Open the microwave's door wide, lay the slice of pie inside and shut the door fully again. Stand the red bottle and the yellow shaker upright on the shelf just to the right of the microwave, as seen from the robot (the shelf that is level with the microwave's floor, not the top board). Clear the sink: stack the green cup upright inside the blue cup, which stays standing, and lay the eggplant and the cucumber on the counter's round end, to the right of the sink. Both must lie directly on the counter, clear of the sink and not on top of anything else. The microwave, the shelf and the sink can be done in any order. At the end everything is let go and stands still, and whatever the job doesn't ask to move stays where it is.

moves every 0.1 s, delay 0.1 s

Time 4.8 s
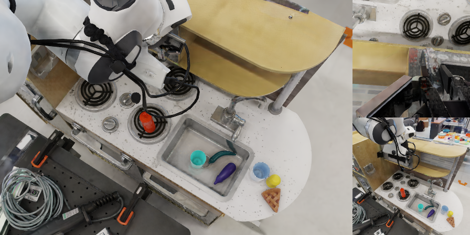C570 R491684362513595529408500540023e427561263

R501500499499501500478
R501500499499501500477
hold
hold
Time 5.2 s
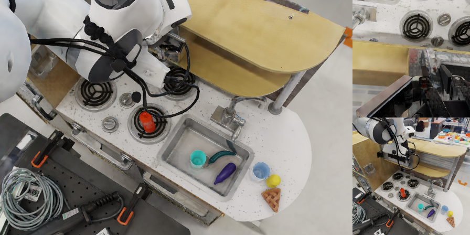C570 R491684362513595528408500540023e427561263

hold
hold
R498500497
R496500494
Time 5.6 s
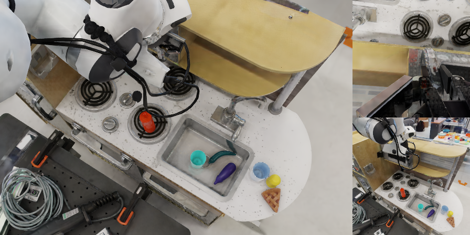C570 R491684362513595528409500540023e427561263

R489500486500503500490
R482500478500504500490
R471500468501506500490
R462500461501506500490
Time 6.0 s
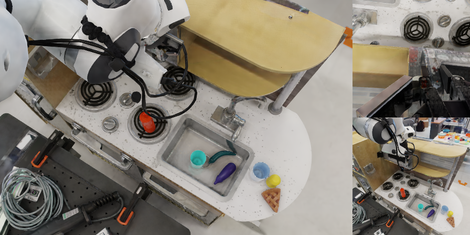C570 R490684360513595527410500544023e425560261

R463500463501504500490
R457500462501503500490
R453500462501503499490
R450500462501503499490
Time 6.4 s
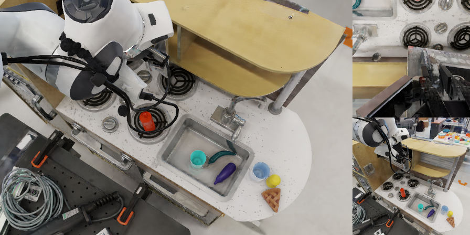C570 R482684352515596526414500551023e421557256

R446500463501503499490
R443500465501503499490
R449500472502502500490
R457500478502500500490
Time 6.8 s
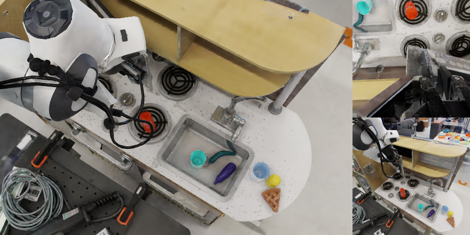C570 R471684344518596523418501558022e417554249

R468499485502498500518
R477499490502497499518
R483499493502496499518
R487498495502496499511
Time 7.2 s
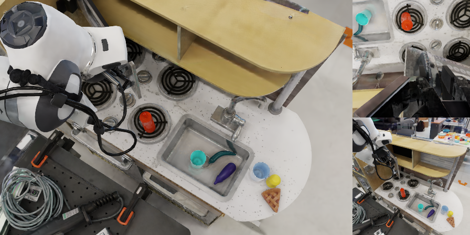C570 R466685341518596522419501559038e415552246

R490496497503497499500
R492494497503497499500
R492495497503497500500
R494495497
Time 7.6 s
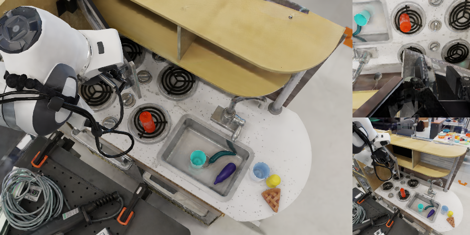C570 R464684341518595524418500558041e414552245

R497497498
hold
hold
R502501501
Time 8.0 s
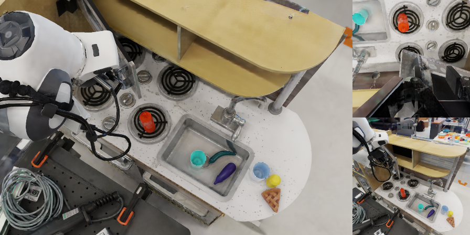C570 R463683340517595526417500556041e413551242

R500478498
R497454495
R498432495499500500484
R499418495498500500484
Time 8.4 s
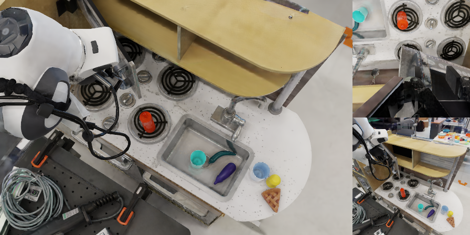C570 R463676340517595527417499556038e411551237

R510432505496497501472
R520453515495494502482
R529475524493492503487
R536496531492491504482
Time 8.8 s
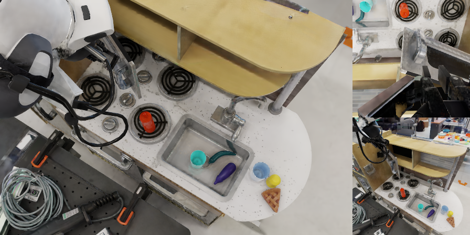C570 R465657341516595527415499553015e407550227

R540510536491490504491
R541518538490490504492
R533533532491492503500
R525544526493495502500
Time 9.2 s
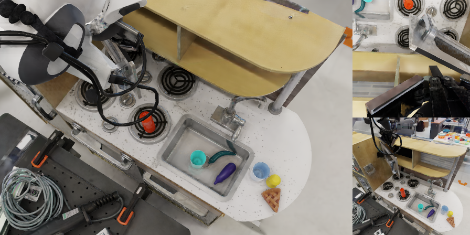C570 R475657349510597524410499543001e412551238

R516539518494497502500
R506538510496498501499
R500536505
R489526498499498499499
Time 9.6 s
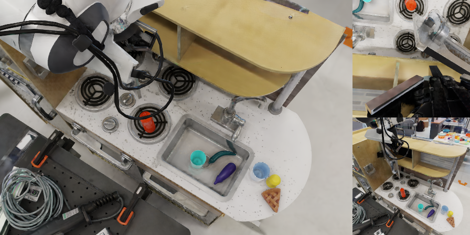C570 R477668352507598520408499540001e416553247

R479519492
R468510486499495499499
R460504481500492499499
R461500480500491499499
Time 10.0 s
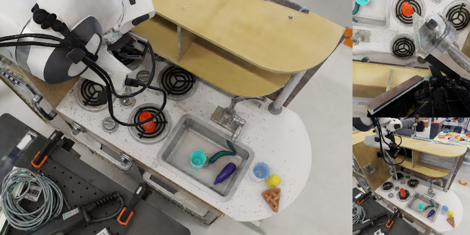C570 R470674350506598519407499536001e415553247

R459498478500489499499
R457498479500487499499
R454498479500486499499
R464499484500489499499
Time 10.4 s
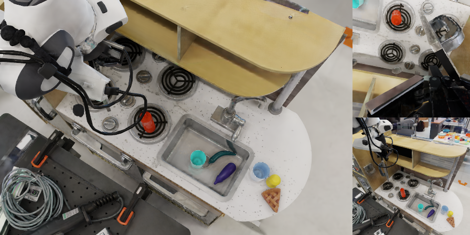C570 R457673344504598520403499524001e411551240

R462499487500489499499
R460499490501488499499
R455499492501486499499
R463499494501489499499
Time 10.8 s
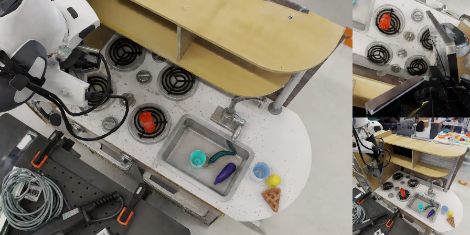C570 R446673341502598520401500511001e408550234

R462498496501489499499
R462498499501489500499
R461498501501489500499
R468499502500491500499
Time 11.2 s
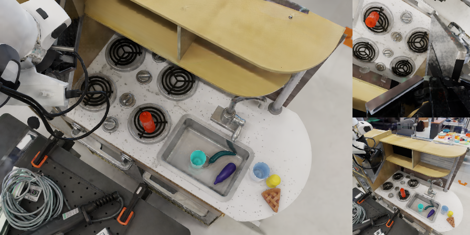C570 R436673340500598520400500501001e406550230

R473499502500492500499
R478499503500493500499
R480499503500494500499
R482499503500495500499
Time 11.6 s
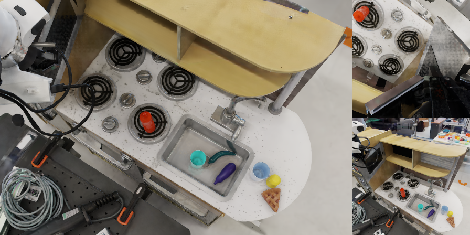C570 R428673340499598520400500492001e405550229

R486499503500496500499
R487498503500497500499
R488498503500497500499
R488498503500497501499
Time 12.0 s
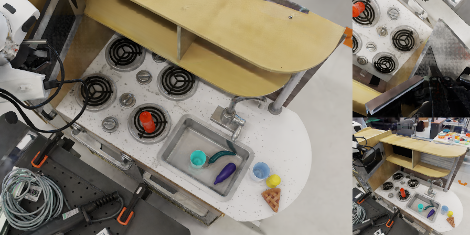C570 R423673341498598520401501487001e405550229

R488498503500497501499
R489499502
R492499502
R494499501
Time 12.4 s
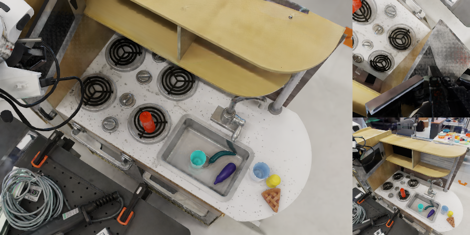C570 R421673341497598520401500485001e405550229

R496499501
R497499501
R497499501
R497499501
R497499501
R498499501
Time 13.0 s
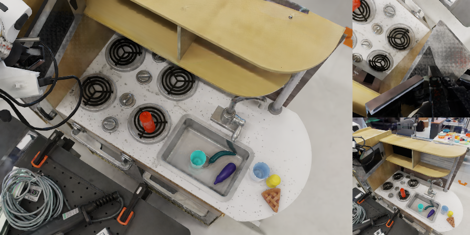C570 R420673342497598520401500484001e405550229

hold
hold
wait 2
R514500494501500500499
R528502488
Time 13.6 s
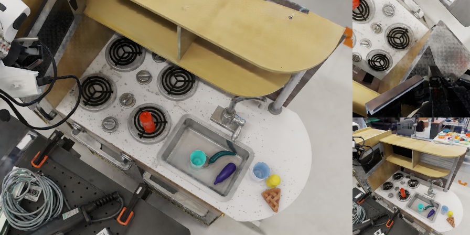C570 R420673342497598521401500484001e405550229

R540504483502498501499
R533504484
R534509485504496501499
R535514487507494501499
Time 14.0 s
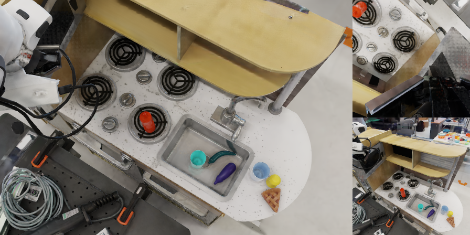C570 R430674338494597522401498484001e407550227

R540518487509492501499
R532516490507493500499
R532522493508492500499
R532527497510491501499
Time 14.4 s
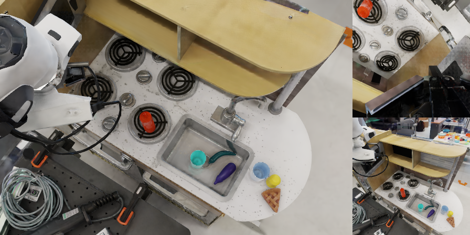C570 R439677334489595528402495479001e410550227

R537533498512489501499
R543539496511489500514
R547540498511489498500
R549541500511489498500
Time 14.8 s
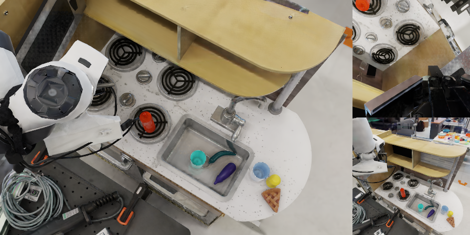C570 R446685332480590539405492471008e414550233

R539532504507490497493
R538533504506491497500
R537536504506490498500
R540541501507490499508
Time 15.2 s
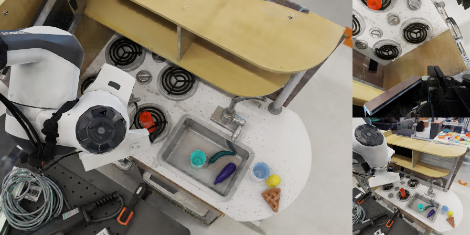C570 R455694332475584548408494462005e416553248

R537535499505492499508
R538539497504493499518
R536542498504493499511
R536547497505493500510
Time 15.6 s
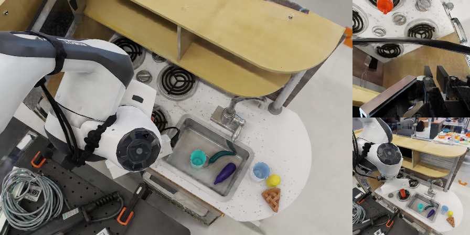C570 R462701331471581552410495457019e418558260

R530541497503494499500
R529545496503494499514
R528548497503493500514
R529552497504493501514
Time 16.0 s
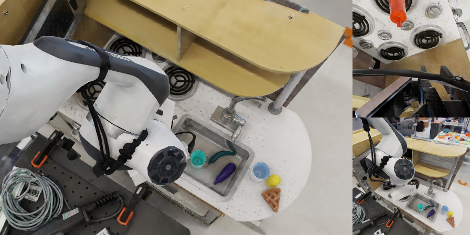C570 R469710331468577555412497452028e423565271

R524545496503494501507
R525548495503495501513
R525550495504494501514
R525551496505494501512
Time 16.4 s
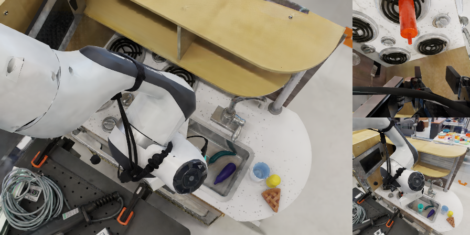C570 R476719330464574556414498448045e431575280

R521545495504495501500
R519543495503496501513
R516539496503496501513
R514535497503496501512
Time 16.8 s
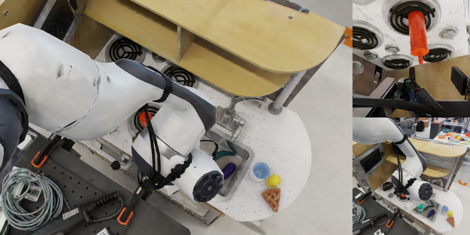C570 R482729329461572558416499445058e438585285

R512532496503496502500
R509529495502497502500
R507527495502497502500
R505525495502497501500
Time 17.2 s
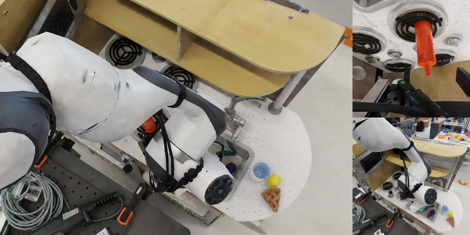C570 R485735330459570559418500443066e443591287

R504523495502497501500
R504522494502498501500
R504522493502498502500
R502520493
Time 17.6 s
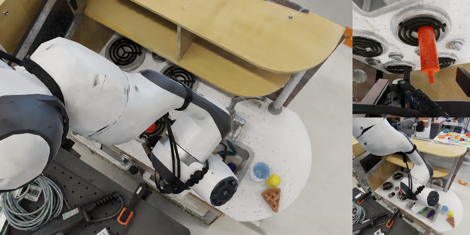C570 R487737330459569559418500442066e445594287

R501518493
R499516494
R498514494
R497513494
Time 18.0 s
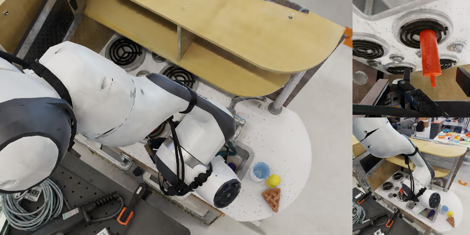C570 R488739330458569559419500442066e447597287

R497513494
R498512494
R499509495
R500504497
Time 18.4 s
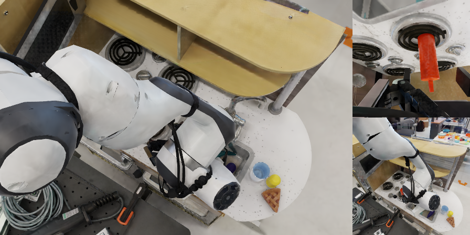C570 R487742328457568560419500442066e449598287

hold
R499498501
R498497501
R498498500
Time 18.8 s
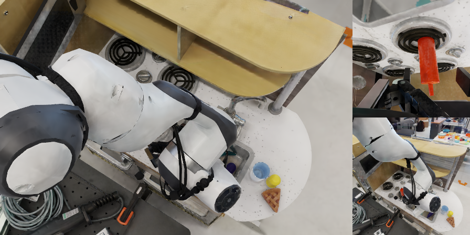C570 R488742328457568560419500441066e450599287

R498498499
R498498499
R499498499
R499498499
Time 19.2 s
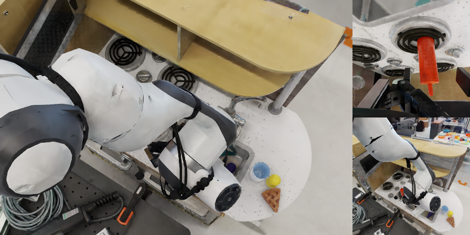C570 R488742328456568559419500441066e449599287

R499498500
R499498500
R492508509
R486518518
R484523521
R485529523
R489534523498502498500
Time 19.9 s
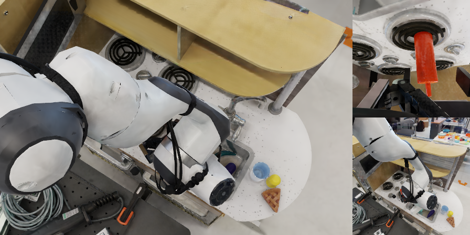C570 R482744333454566559420499440066e449601288

R493534520498502497500
R496531516498502497500
R500527512498502497500
R503523510498502497500
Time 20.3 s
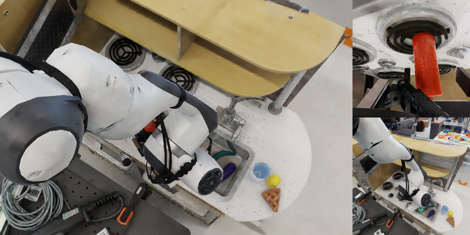C570 R477750338454567559420499440066e447604291

R504520508499502498500
R505518507499502498500
R505516505499502498500e494515509
R506514503499503498500e494513509
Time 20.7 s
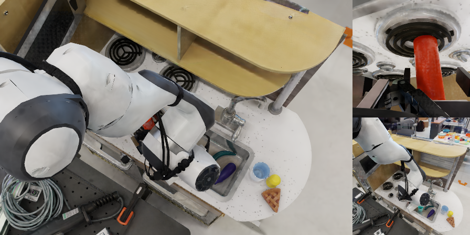C570 R477752340454567559420499439066e447606292

R506513502499502498500
R505512501
R506511501499502498460
R505510500499501499460
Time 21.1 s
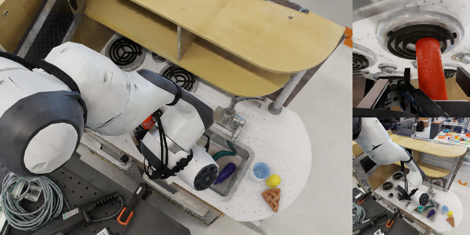C570 R477753340456567559420500440065e446607293

R503507500499501499460
R501504500500500500460
R500501501500500500460
R500499500500500500464
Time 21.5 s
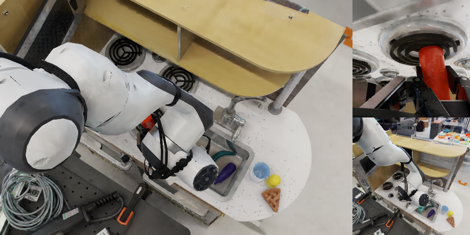C570 R478756340457568559419500441033e446609294

R500499500500500500468
R499499499500500500468
R499499500500500500468
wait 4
R499489499
R499479499
R499459499
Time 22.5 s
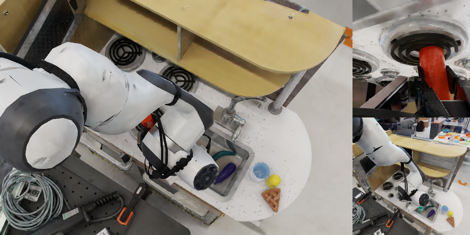C570 R478756340457569559420500441032e445608294

R498440500
R495446499
R493458497
R490475495
